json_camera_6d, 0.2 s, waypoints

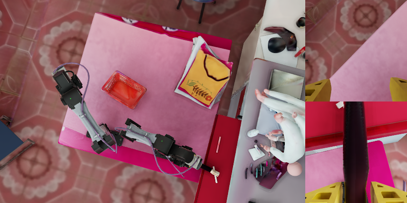R 191 293 1764, 58 42 70, -44 88 -16, 23. L -402 -88 1716, -29 -29 91, 84 -54 10, 54. Camera 1957, 0 -18 -98
{"right": {"position": [0.191, 0.293, 1.764], "rotation": [0.685, 0.212, -0.697, -0.439, 0.883, -0.163], "gripper": 0.023}, "left": {"position": [-0.402, -0.088, 1.716], "rotation": [-0.461, -0.794, -0.396, 0.839, -0.535, 0.098], "gripper": 0.054}}

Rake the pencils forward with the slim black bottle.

{"right": {"position": [0.205, 0.296, 1.742], "rotation": [0.619, 0.168, -0.767, -0.442, 0.882, -0.165], "gripper": 0.000}, "left": {"position": [-0.402, -0.089, 1.716], "rotation": [-0.460, -0.794, -0.397, 0.839, -0.535, 0.098], "gripper": 0.055}}
